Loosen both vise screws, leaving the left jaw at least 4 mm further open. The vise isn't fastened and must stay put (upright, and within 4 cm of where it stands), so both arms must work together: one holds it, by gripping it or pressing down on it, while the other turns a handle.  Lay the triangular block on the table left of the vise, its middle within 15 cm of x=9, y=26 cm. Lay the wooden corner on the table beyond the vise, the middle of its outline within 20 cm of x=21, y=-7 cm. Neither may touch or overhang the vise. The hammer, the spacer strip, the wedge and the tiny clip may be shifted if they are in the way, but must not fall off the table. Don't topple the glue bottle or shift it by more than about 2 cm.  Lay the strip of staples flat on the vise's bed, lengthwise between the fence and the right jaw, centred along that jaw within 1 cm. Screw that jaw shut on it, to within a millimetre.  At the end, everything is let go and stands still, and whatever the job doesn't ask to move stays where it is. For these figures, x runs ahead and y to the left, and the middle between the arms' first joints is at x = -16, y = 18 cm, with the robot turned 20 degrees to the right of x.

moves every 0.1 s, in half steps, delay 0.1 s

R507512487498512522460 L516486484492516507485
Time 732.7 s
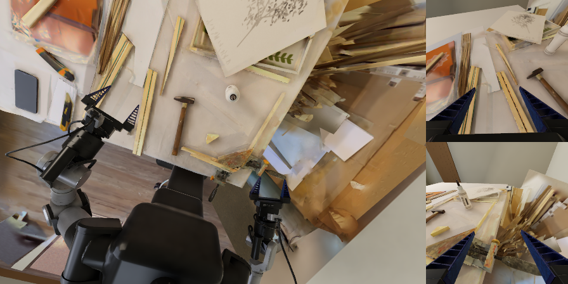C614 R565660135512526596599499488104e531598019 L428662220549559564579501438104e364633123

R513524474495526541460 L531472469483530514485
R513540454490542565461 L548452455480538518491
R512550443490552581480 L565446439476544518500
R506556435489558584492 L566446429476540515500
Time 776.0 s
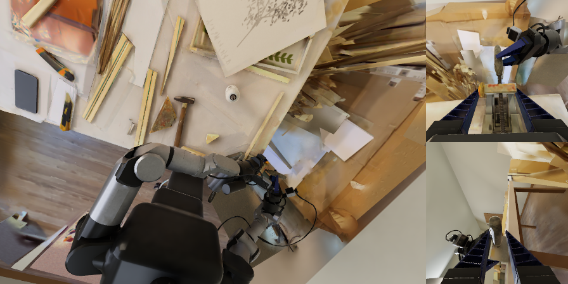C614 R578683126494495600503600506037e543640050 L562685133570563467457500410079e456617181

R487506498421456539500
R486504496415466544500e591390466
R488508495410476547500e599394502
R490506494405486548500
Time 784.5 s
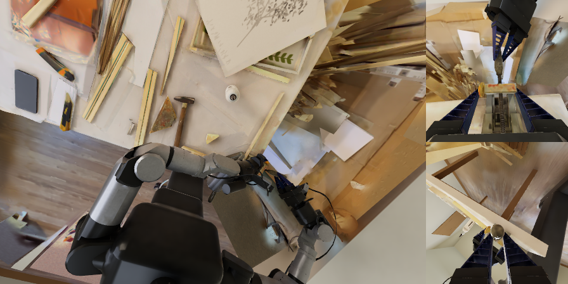C614 R577684125458555572473568432022e569609045 L562685133570563467457500410079e456617181

R501496502567508468490e409602463
R501496502573516462490e395616483
R504494503575526459490
R503494501574536464490
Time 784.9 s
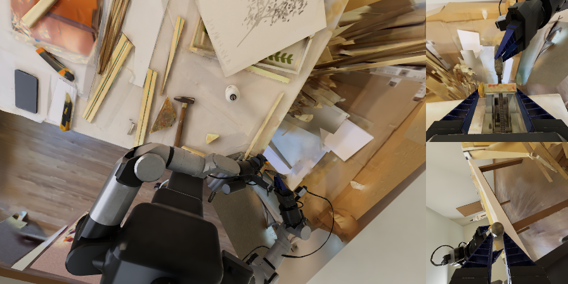C614 R577684125479519596494598479021e552629043 L562685133570563467457500410079e456617181

R503494501576542468490
R503496501559538479490
R504498503544532489490
R504498503523516496490
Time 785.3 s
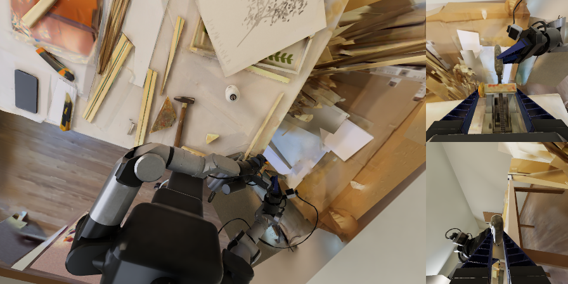C614 R578683125504477597512597522021e540645053 L561685132570563467457500410079e456617181

R504500503505506502490
hold
hold
hold
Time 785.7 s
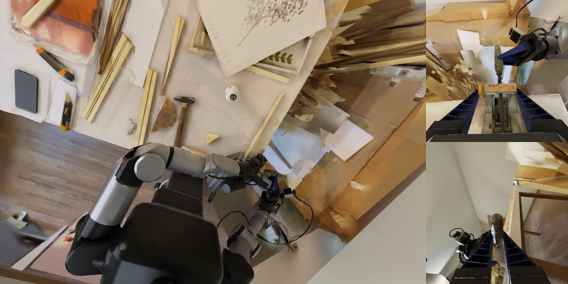C614 R578683125506475597512596524021e540648057 L562685133570563467457500410079e456617181

hold
R500500500498498501517
R500500500496496500517
R500502500473480508512
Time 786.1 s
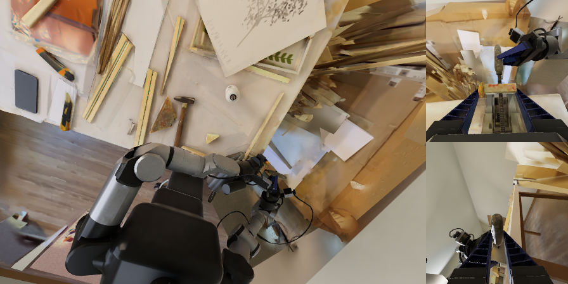C614 R578683126506476597512597523035e541645054 L562685133570563467457500410079e456617181

R497504499450464516500
R494498497432456526500
R487502498421456539500
R486502496415466544500e591388466
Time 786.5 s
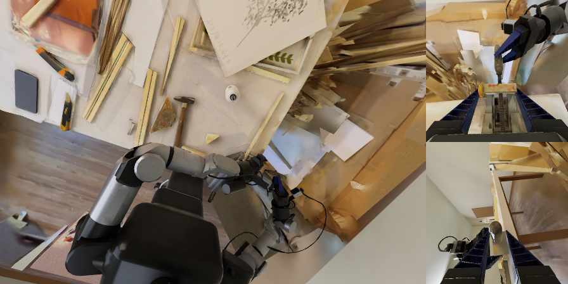C614 R578684125478521595489596476037e551630043 L562685133570563467457500410079e456617181

R489504497411476546500e600392504
R494502497407486547500
R494502497404492546500
R492504493403496540500
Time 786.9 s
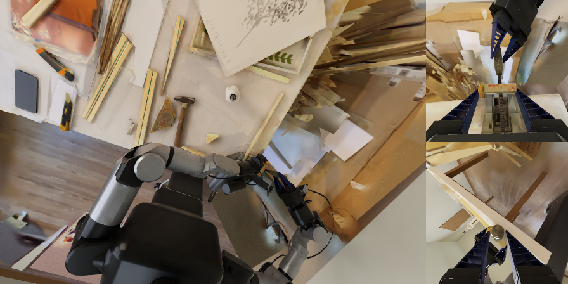C614 R577684125453563562464551421037e571609048 L562685133570563467457500410079e456617181

R498504492404500532500
R501502493401500520500
R503500496398496510500
R506494503413490500500
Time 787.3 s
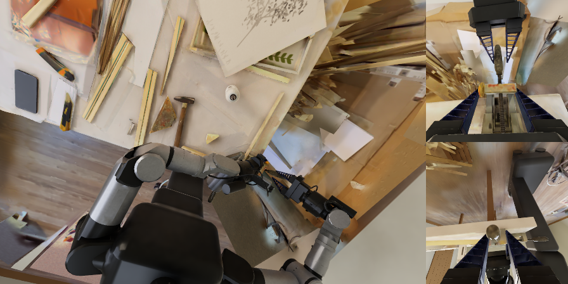C614 R576685122440580505461477411037e584603072 L562685133570563467457500410079e456617181

R504496507426486495500
R504496507461490496500
R502496508492498498500
R506500494
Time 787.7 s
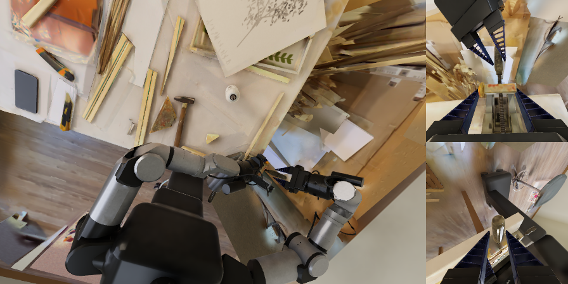C614 R576685124442578476466451420037e585608091 L562685133570563467457500410079e456617181

R503502496
hold
hold
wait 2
R502500499501502502476
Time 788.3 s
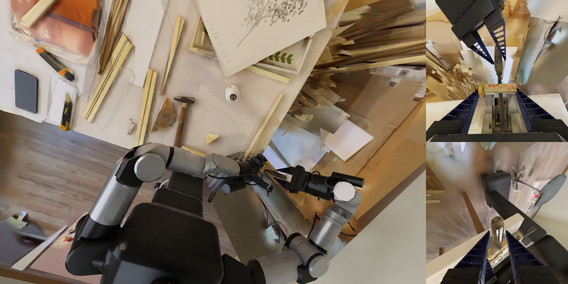C614 R577685123443578476465451420037e585608090 L562685133570563467457500410079e456617181

R502500499505502502476
R498500501531506503487
R497500504556510506492
R499500503572508502492
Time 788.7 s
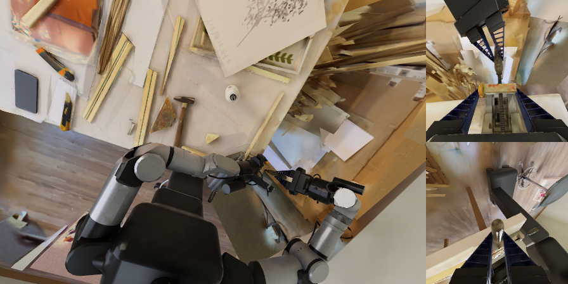C614 R577685124440580496463468413022e585605080 L562685133570563467457500410079e456617181

R500500504582506496492e484454383
R501500502577504487490e476462399
R500500500568502483490
R499498498565500480490
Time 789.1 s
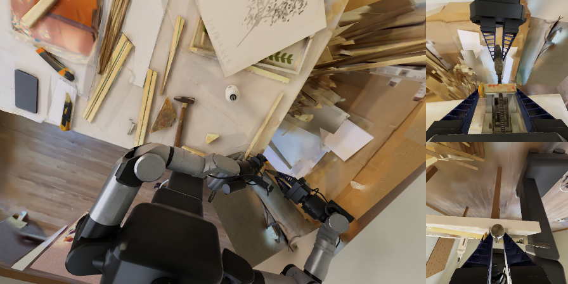C614 R577685125446573542463524410022e580600059 L562685133570563467457500410079e456617181

R500498500561500478490
R500498500560502476490
R500496500561502473490
R500496500563506470490
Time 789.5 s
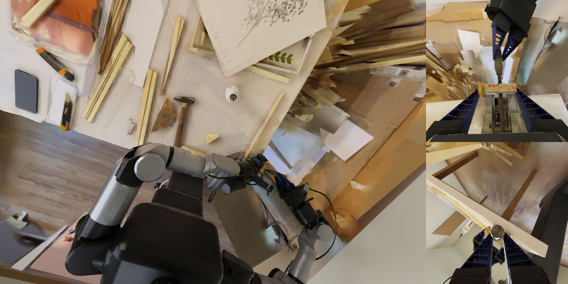C614 R578684125458555572472568432022e569609045 L562685133570563467457500410079e456617181

R501496502568508465490
R501496502571516463490
R501494502575524461490
R503494501576536463490e397622541
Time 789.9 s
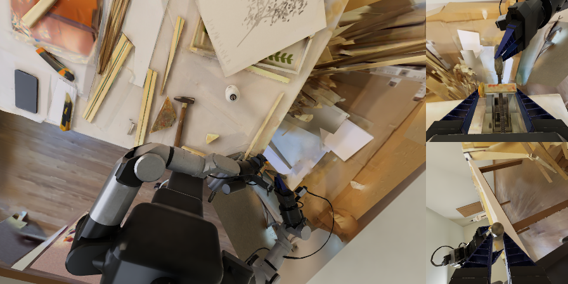C614 R578684125479519596493598479022e552628043 L562685133570563467457500410079e456617181

R503494501576542468490e419618581
R503496501559538479490
R504498503543532490490
R502498504522516495490
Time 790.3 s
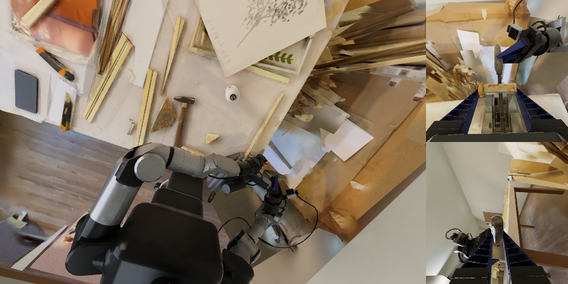C614 R578683125505478597512597522022e540646054 L561685132570563467457500410079e456617181

R502500504507504501490
hold
hold
hold
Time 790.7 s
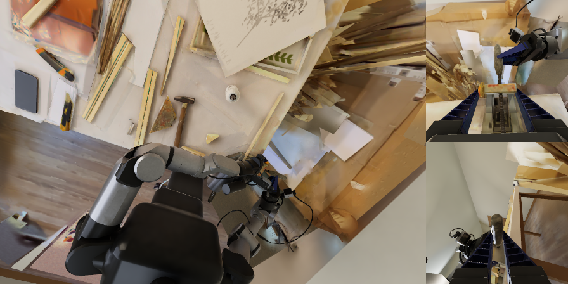C614 R578683125507474596512596525021e540648058 L561685133570563467457500410079e456617181

hold
R499500503497498499517
R498500501496496500517
R499502498473480508511
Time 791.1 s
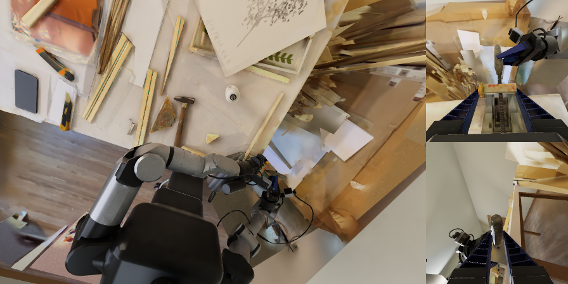C614 R578683126506476597512596524036e542645055 L562685133570563467457500410079e456617181

R498504496448464517500
R495496496432458526500
R488500500420456537500
R486500499415464544500e590390464
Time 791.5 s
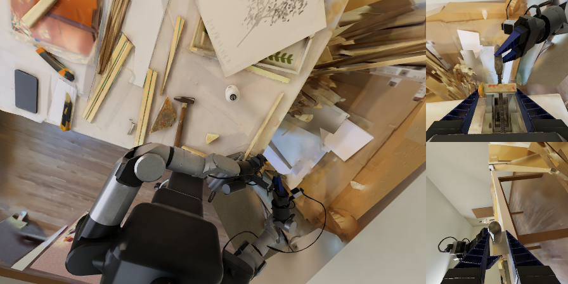C614 R579684125478522595488596475036e551630044 L562685133570563467457500410079e456617181

R487500498414476547500e598396503
R491502496410488547500
R493502495405492543500
R492504493405496539500
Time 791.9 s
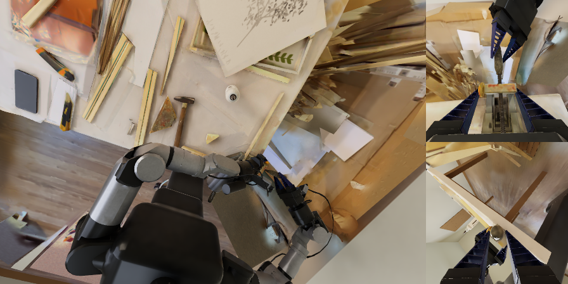C614 R578685125453564562464550421036e571610049 L562685133570563467457500410079e456617181

R494500494404498532500
R499502494401498520500
R502500499401496511500
R501496506414490502500
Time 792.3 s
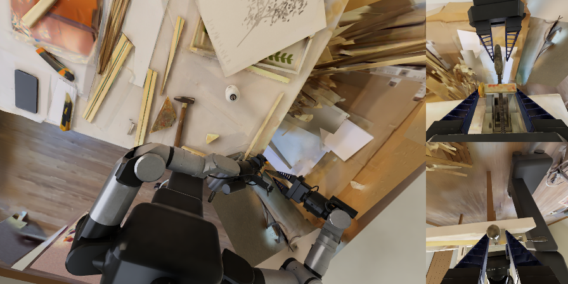C614 R577685122440580505461476411036e583604072 L562685133570563467457500410079e456617181

R500496509426486495500
R500496509463490495500
R500498509493498499500
R501500497
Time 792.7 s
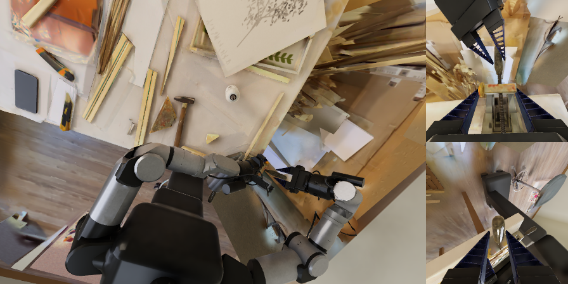C614 R577685123442578476465450421036e585609092 L562685133570563467457500410079e456617181

R499500498
hold
hold
hold
R497502499503500501477
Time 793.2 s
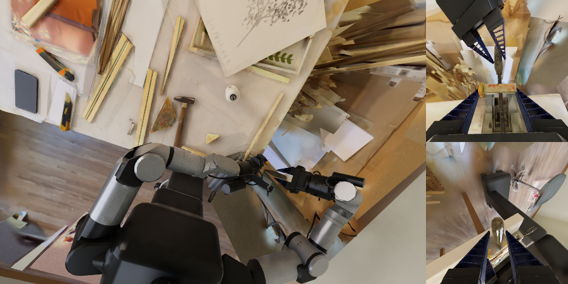C614 R577685123442578476465450421036e585608090 L562685133570563467457500410079e456617181

R497502499507500501477
R501500502533506502487
R502500504557512505492
R501500502571510500492
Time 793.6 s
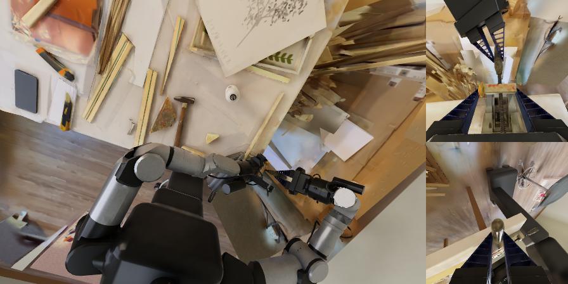C614 R577685124440580497463469413022e584605080 L562685133570563467457500410079e456617181

R501500502579506495492e485454385
R503500501577502487490e477464401
R503500496568500483490
R502498499564500479490
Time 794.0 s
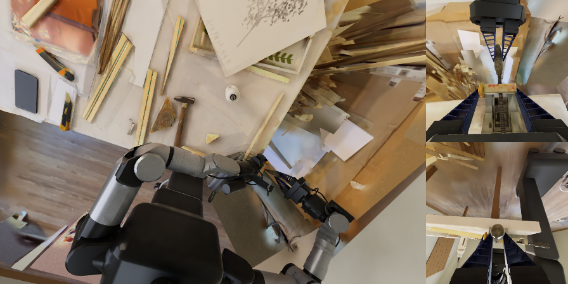C614 R577685125446573542463524410022e580601059 L562685133570563467457500409079e456617181

R504498498561502478490
R502498499560502476490
R502498499561502473490
R503498501565506469490
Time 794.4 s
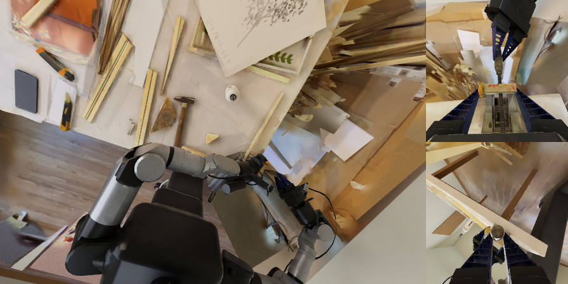C614 R577684125458555572473568432022e569610045 L562685133570563467457500410079e456617181

R503496501568510465490
R503496501570518461490
R503494501575526461490
R504494500575536466490e401620543
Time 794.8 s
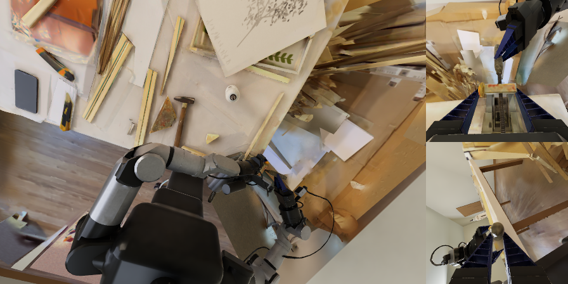C614 R578684125479519596494598480022e552629043 L561685132570563467457500410079e456617181

R505496502574544468490e422614582
R505496502559540479490
R505498502543530490490
R503500501520516496490
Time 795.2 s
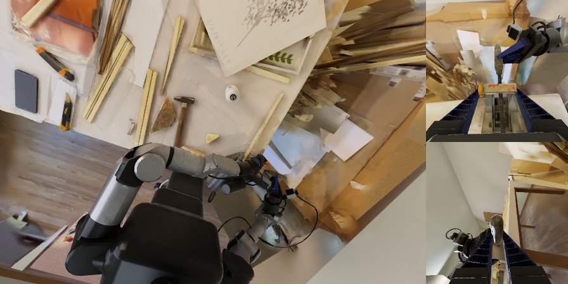C614 R578683125504477597512597522022e540646054 L561685132570563467457500410079e456617181

R503500501505506502490
hold
hold
hold
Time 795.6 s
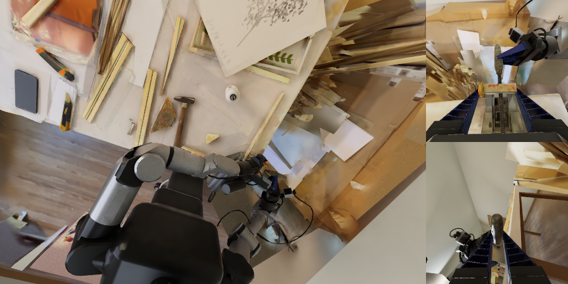C614 R578683125506475596512596525022e541648058 L561685133570563467457500410079e456617181

R500500500498498501516
R500500500496496500516
R500504500472480506512
R497506499448464517500
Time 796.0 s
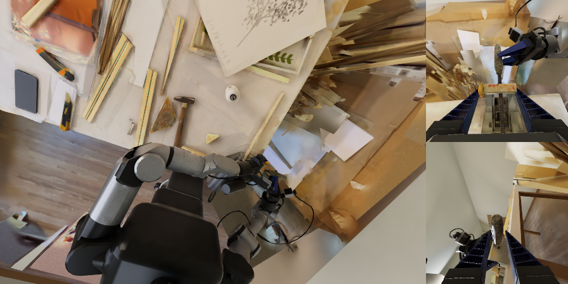C614 R578684126502484599507598516036e543643053 L561685133570563467457500410079e456617181

R494498497430456527500
R488500500420454537500
R487500498417466544500e589392467
R487504498412476548500e598396503
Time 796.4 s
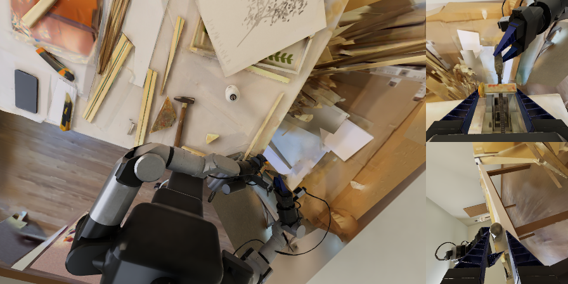C614 R578684125471534589482590460037e556624042 L561685133570563467457500410079e456617181

R491502496410486547500
R496502497405492543500
R493504495404496537500
R496502493404498532500
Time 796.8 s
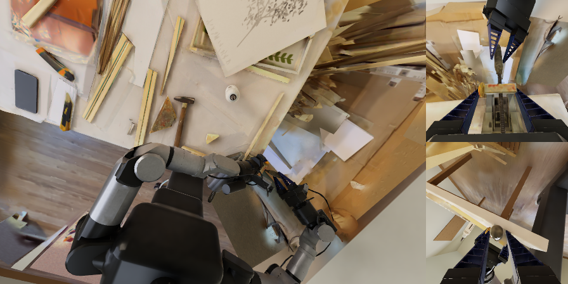C614 R577685125448570550461533414037e575607054 L561685133570563467457500410079e456617181

R501502493400498521500
R506500499398496510500
R505496504413490500500
R505496509428486494500
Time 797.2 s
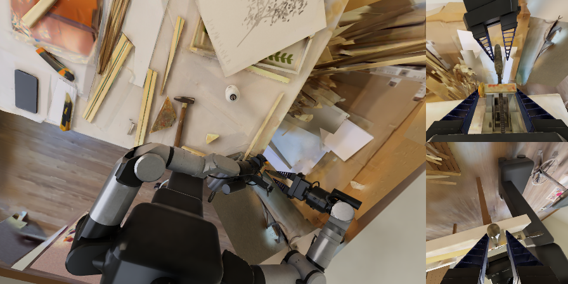C614 R577686122440580492463463415037e585605078 L561685133570563467457500410079e456617181

R504496507461490496500
R504496507490498499500
R504500495
hold
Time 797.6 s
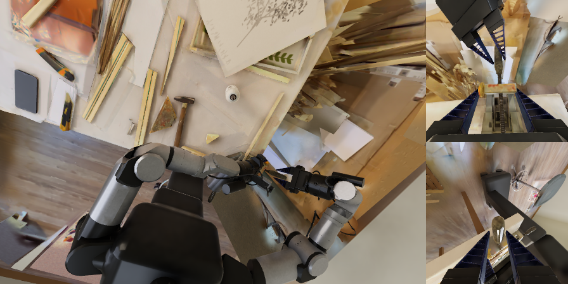C614 R577685123442578476466450420037e584609092 L561685133570563467457500410079e456617181

hold
hold
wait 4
R502500499503500501476
R502500499506502499476
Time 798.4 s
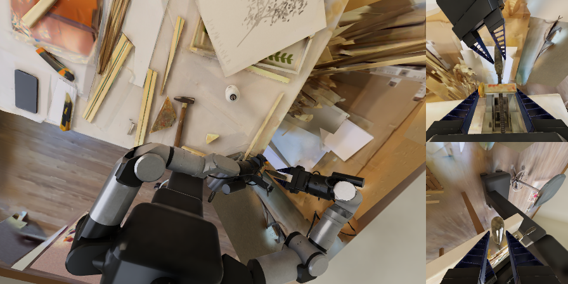C614 R577685123442578476466450420027e585608089 L561685133570563467457500410079e456617181

R500500504533506502486
R498498505557510505493
R499498503573508501493e496452381
R499498503580506497493e485458385
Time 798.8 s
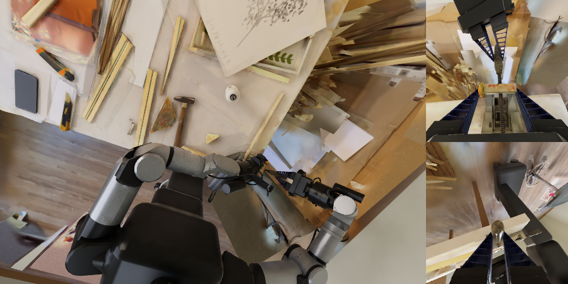C614 R577685124440580510462482409021e584604074 L562685133570563467457500409079e456617181

R500500500577502490490
R502500499571500484490
R501500497564500479490
R501498497560500476490
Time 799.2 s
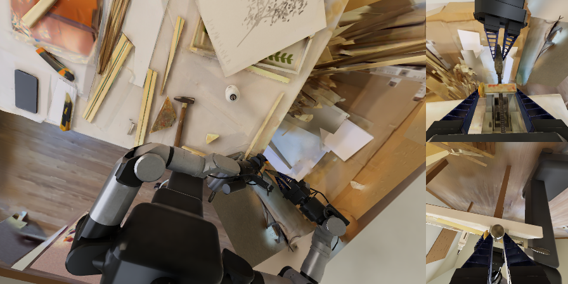C614 R578685125449569551464537414021e578602055 L562685133570563467458500409079e456617181

R502498499559502474490
R502498499561502473490
R503496501565506469490
R503496501569508467490
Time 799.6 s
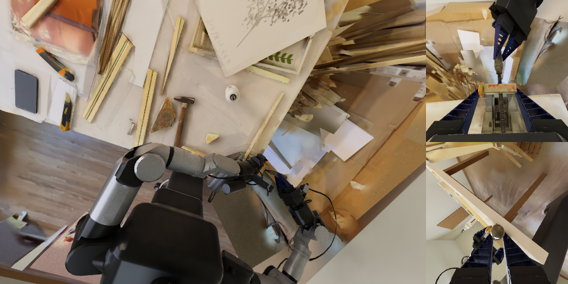C614 R578684125462548579477578442021e565614043 L562685133570563467457500410079e456617181

R503496501571518463490
R504496503574526460490e398618513
R504494503576536463490e401620543
R505494502577544467490
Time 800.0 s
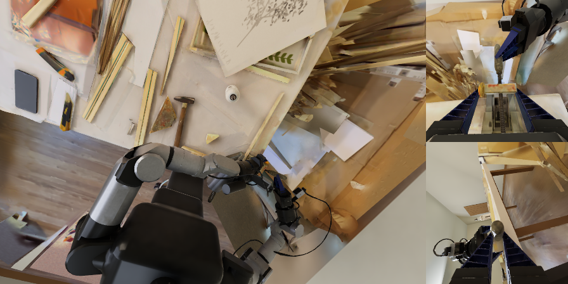C614 R578683125486506599500600493021e548634045 L561685133570563467457500410079e456617181

R504496500559538479490
R504498500541530491490
R503500501520516496490
R502500504507506501490
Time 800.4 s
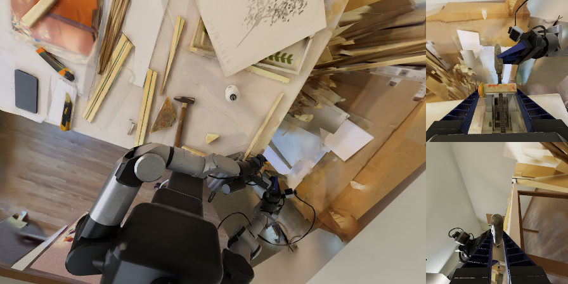C614 R578683125506475597512596524021e541647057 L561685132570563467457500410079e456617181

hold
hold
hold
R501500502498500501517
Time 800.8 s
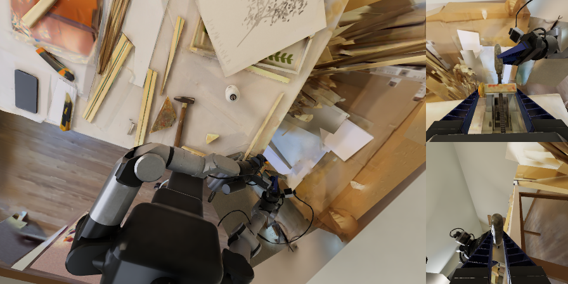C614 R578683125506475597512596524021e541647057 L561685133570563467457500410079e456617181

R500500500496498500517
R497502499472480506512
R497504499450464516500
R495498496432456526500
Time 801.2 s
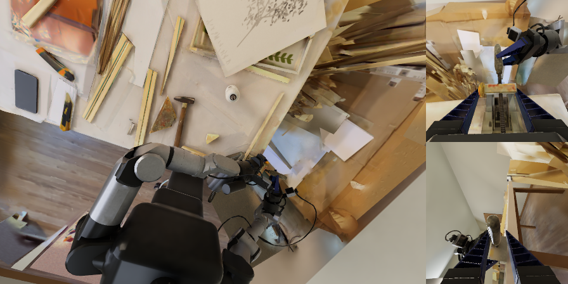C614 R579684125495494600503600506037e544640050 L562685133570563467457500410079e456617181

R489502497420456537500
R489500497415466544500e590388464
R487502498412474548500e598394503
R491502496408486548500
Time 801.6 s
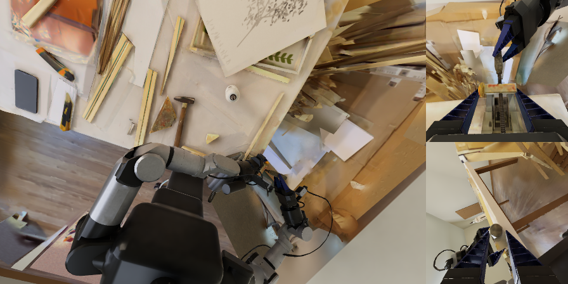C614 R578684125464544582475580446037e561619043 L562685133570563467457500410079e456617181

R494502497405492543500
R490504494402496538500
R494502494402500533500
R499502494401498520500
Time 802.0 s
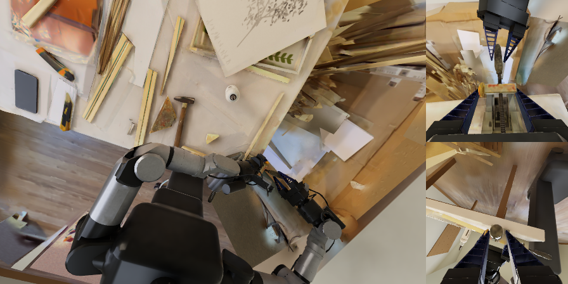C614 R577685124444574536460513409037e579604060 L562685133570563467457500410079e456617181

R503500496401496511500
R503496505413490500500
R501498506426486495500
R501496506463490495500
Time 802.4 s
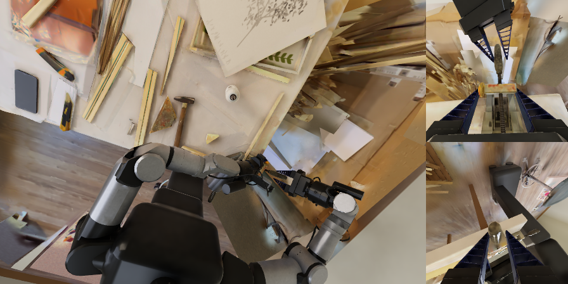C614 R577685122442579479465453419037e585607084 L562685133570563467457500410079e456617181

R502498508493498499500
R503502496
hold
hold
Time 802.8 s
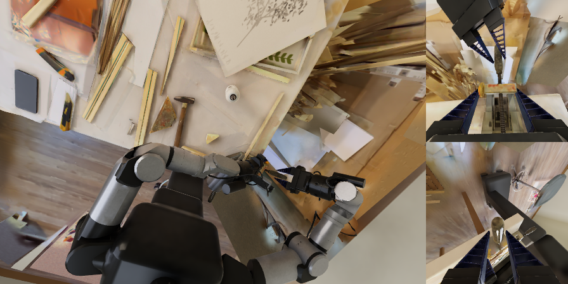C614 R578685123442578477465450420037e584609092 L562685133570563467457500410079e456617181

hold
hold
R499500498502500499476
R500500500504502500476
